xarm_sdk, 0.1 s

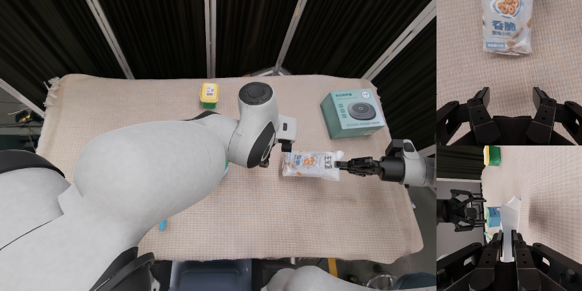R 388 -395 134, 14 92 -37, -3 -37 -93, 11. L 418 -158 131, -4 -27 -96, -99 13 0, 60. Camera 150 -5 853, 37 1 -93, 6 -100 1
right.set_servo_cartesian([388.4, -395.1, 134.0, -112.0, -1.1, -8.0])
right.set_gripper_position(110)
left.set_servo_cartesian([417.6, -158.4, 131.3, 179.7, -15.7, -97.6])
left.set_gripper_position(598)

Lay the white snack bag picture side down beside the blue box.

right.set_servo_cartesian([390.5, -397.9, 132.8, -111.7, -0.1, -8.0])
right.set_gripper_position(0)
left.set_servo_cartesian([419.7, -159.4, 129.2, 179.9, -15.7, -98.0])
left.set_gripper_position(600)
